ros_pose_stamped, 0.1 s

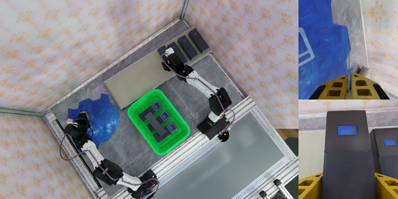R 479 -338 120, 63 -17 -75, -23 -97 3, 56. L 576 288 73, 66 -47 -58, 49 -31 81, 1. Camera 241 35 1424, 10 -9 -99, -66 -75 0
right_pose: {position: {x: 0.4789, y: -0.3379, z: 0.1204}, orientation: {x: 0.931, y: -0.101, z: 0.346, w: 0.056}}
right_gripper: {position: 0.0555}
left_pose: {position: {x: 0.5761, y: 0.2882, z: 0.0732}, orientation: {x: 0.783, y: 0.422, z: 0.203, w: 0.410}}
left_gripper: {position: 0.0010}

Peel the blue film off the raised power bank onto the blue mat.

right_pose: {position: {x: 0.4791, y: -0.3322, z: 0.0978}, orientation: {x: 0.933, y: -0.086, z: 0.347, w: 0.036}}
right_gripper: {position: 0.0141}
left_pose: {position: {x: 0.5811, y: 0.2964, z: 0.0570}, orientation: {x: 0.778, y: 0.420, z: 0.215, w: 0.416}}
left_gripper: {position: 0.0000}
